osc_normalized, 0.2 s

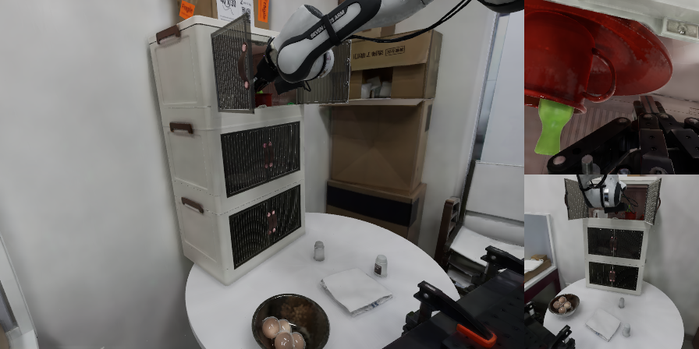R 876 84 620, 78 24 -58, -41 90 -17, 0. Camera 22 472 612, 86 -43 -29, -46 -88 -5

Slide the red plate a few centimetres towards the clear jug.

[0.001, 0.001, -0.012, 0.000, 0.003, 0.008, 0.99]
